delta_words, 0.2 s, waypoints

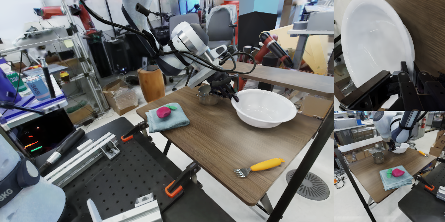R 218 343 560, 54 78 -31, -68 62 38, 10. Camera 420, -8 53 84, 99 15 0

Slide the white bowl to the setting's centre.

R right 6 up 3 away 2 tipright 1 close 9
